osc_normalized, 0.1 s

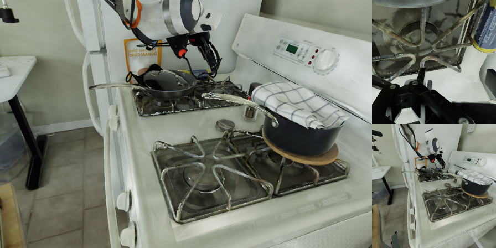R 814 221 115, 56 5 -83, 30 92 26, 78. Camera 229 -367 366, 54 65 -54, 79 -61 5

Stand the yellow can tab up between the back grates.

[0.019, 0.070, -0.022, 0.035, 0.039, 0.018, -0.77]
